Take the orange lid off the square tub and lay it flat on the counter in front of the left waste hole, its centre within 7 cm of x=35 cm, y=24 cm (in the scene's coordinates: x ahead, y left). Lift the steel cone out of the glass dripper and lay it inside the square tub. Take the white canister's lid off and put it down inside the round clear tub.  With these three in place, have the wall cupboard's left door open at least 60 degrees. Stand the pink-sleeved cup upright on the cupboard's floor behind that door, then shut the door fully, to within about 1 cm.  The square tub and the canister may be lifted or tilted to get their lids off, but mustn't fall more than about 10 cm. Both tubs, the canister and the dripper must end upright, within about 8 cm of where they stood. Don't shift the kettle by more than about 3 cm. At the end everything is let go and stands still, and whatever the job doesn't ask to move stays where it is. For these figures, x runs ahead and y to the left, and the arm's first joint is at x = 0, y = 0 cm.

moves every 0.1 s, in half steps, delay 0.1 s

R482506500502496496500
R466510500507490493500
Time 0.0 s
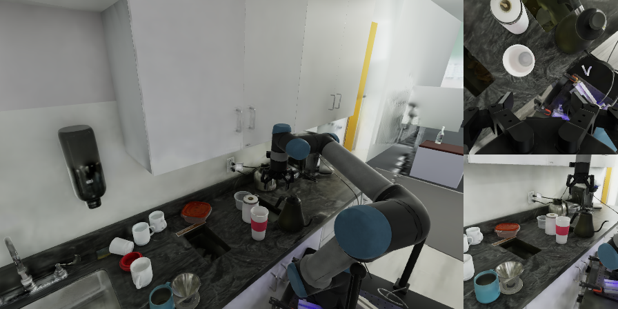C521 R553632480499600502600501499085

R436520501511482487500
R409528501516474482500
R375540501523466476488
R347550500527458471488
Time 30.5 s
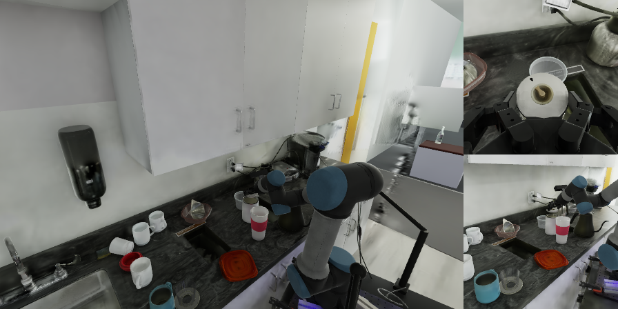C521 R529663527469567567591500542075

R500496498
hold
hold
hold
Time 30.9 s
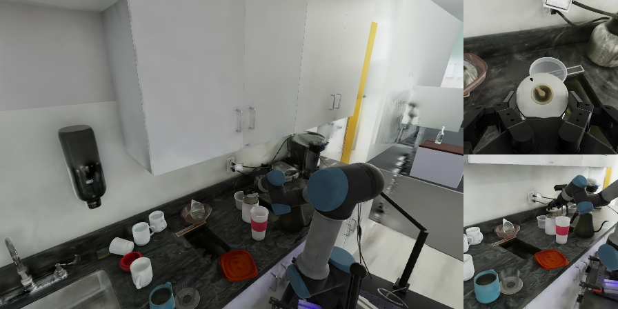C521 R529663527469567568591500542075

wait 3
R496502518494500497490
R492502537490500497490
R483500569485500492490
R476500594479500490490
R470506614475500487490
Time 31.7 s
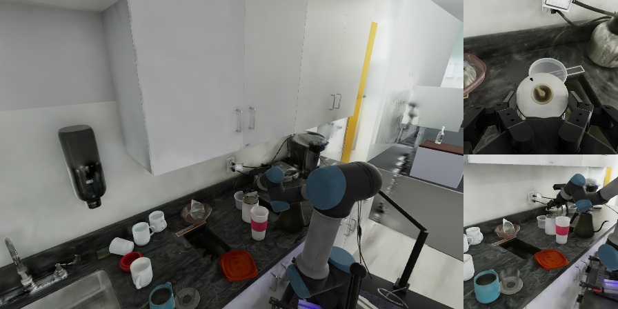C521 R528662532470570565591500542075

R469510625471500487490
R469532623467500485490
R470550617463500484490
R473568604460500482490
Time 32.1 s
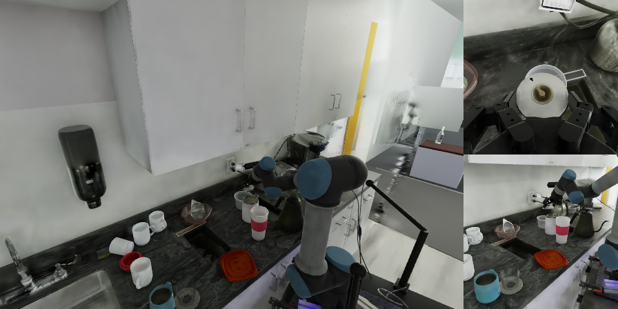C521 R524664546474579556591500542075

R476582594456500479490
R480588572448500477490
R486590553441500472490
R491586533439500471490
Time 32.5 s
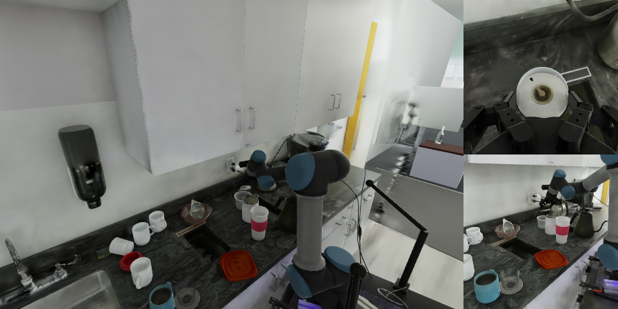C521 R521674557482590539591500542075

R494582517439500471490
R497576508448500475490
R500570504456500479490
R500566500465500484490
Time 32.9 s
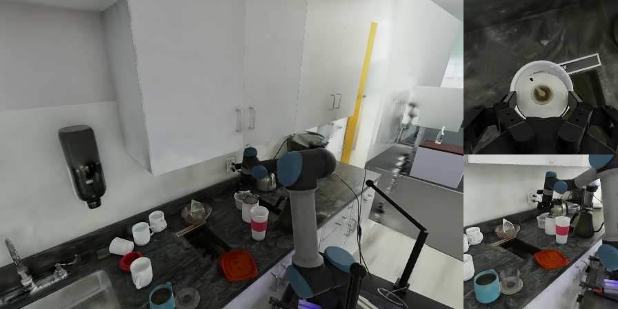C521 R520683559492598517591500542075

R500564500471500487490
R500548500481500492490
R500534500488500495490
R500522500492500497514
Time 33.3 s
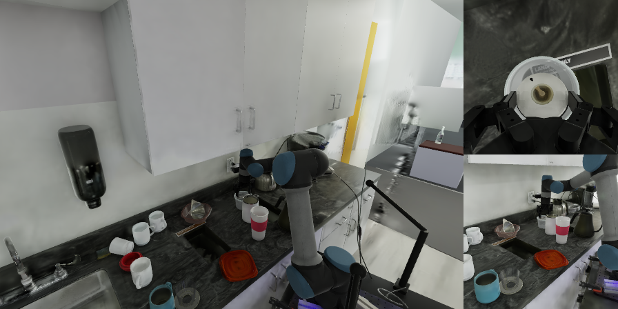C521 R521689559497600506591500542075

R500512500496500498508
R500508500498500500508
R500506500498500500508
R500504500500500500508
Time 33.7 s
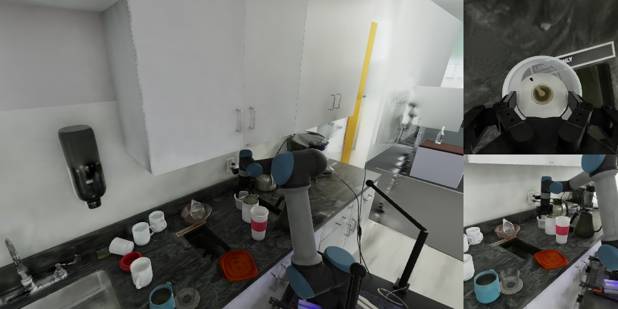C521 R521690559498600505591500542084

hold
hold
hold
hold
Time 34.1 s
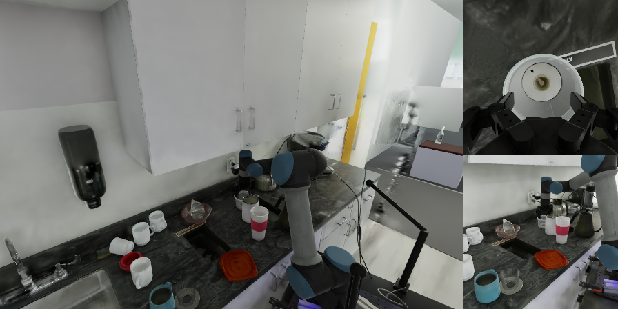C521 R520691559498600505591500542083

hold
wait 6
R500480500500500500485
R500462500500500500485
R500438498512500505485
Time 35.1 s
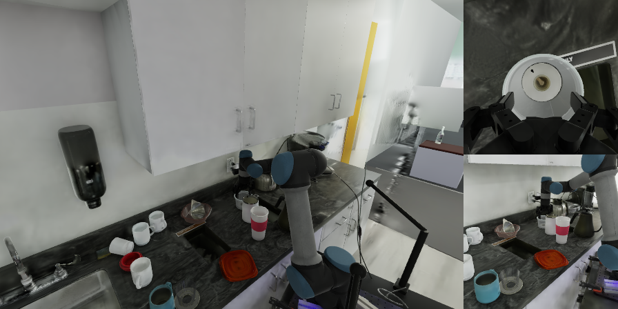C521 R521690559498600505591500542083

R500418498525500511490
R503408494548500523495
R505406490569500531500
R512402465584500539500
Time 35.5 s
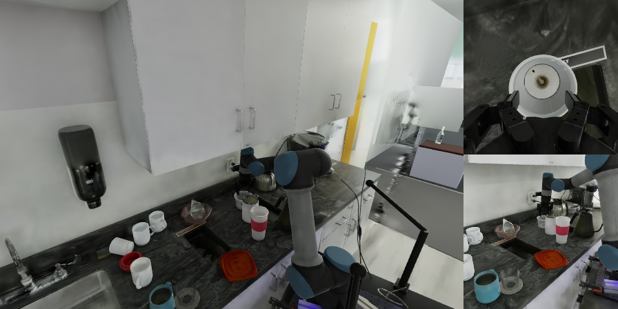C521 R521681558492598517591500542068

R516398439594500544500
R523394394590500542500
R529390356584500539500
R528386328571500534500
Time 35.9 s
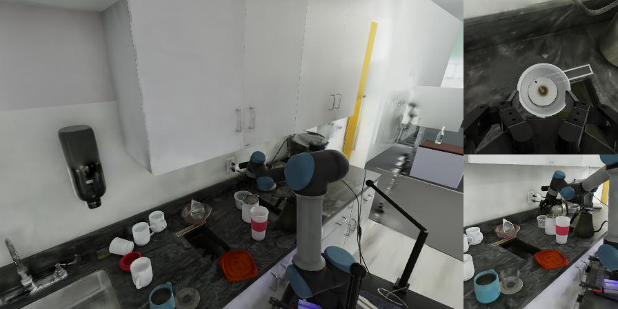C521 R522670550476583551591500542068

R523382313561502529500
R512378308548504521489
R500374307538506518489
R489368312529508513480
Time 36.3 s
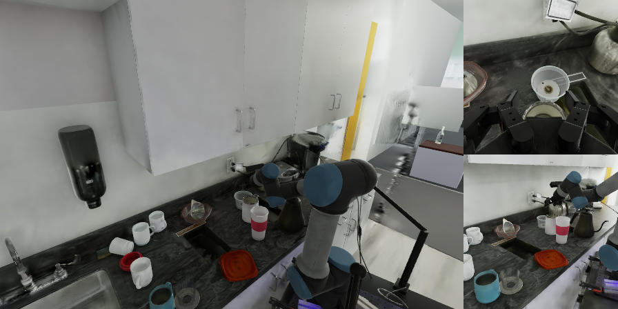C521 R525655528469565570591500541068

R483364313521510510480
R480352325517510508488
R479342335514510505491
R481324357512510505484
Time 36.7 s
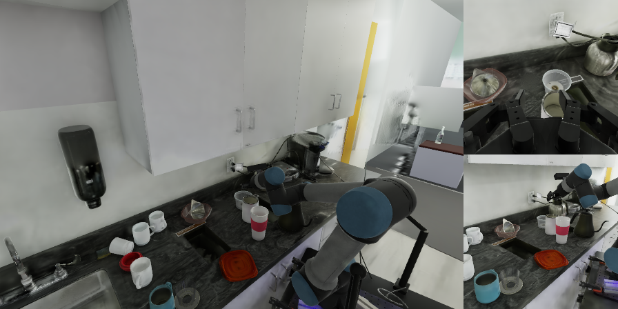C521 R522639506469557576593500537048

R481308375512508505487
R484292406510508503487
R485280428508506503487
R487272454506506503500
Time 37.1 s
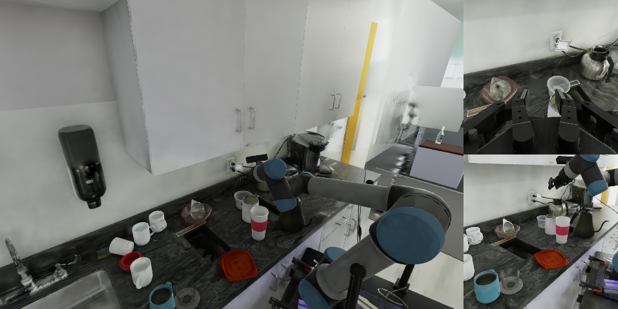C521 R520617493471553579594500534035

R489266473506504503500
R490266485504504502500
R491268493504504502500
R490288495
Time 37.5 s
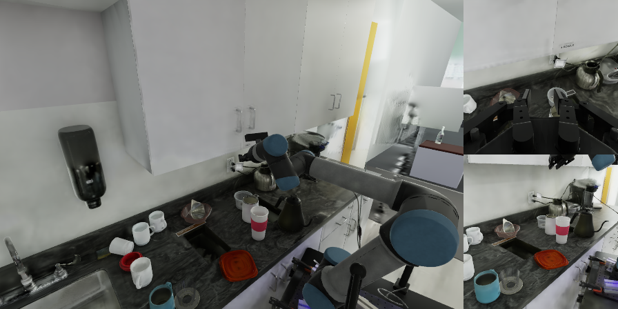C521 R518589490472552581595500532035

R492306497
R494340499504502500500
R494368499
R496408500
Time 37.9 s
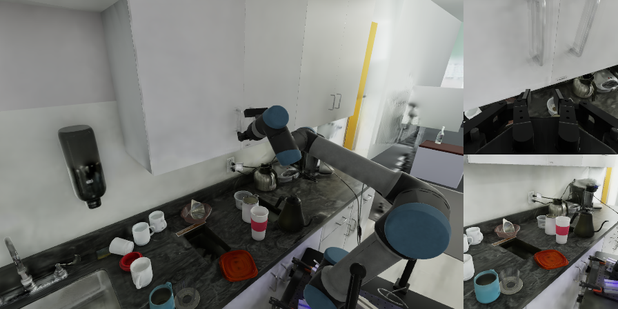C521 R517567489473551582595500531035

R498442500
R498466500
R500482500
R500490500
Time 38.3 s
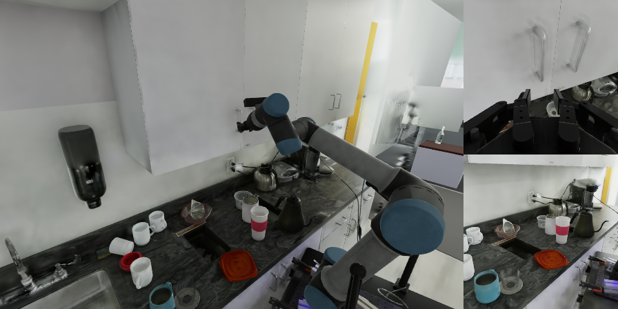C521 R517561489473550582595500531035

R500494500
R500496500
hold
hold
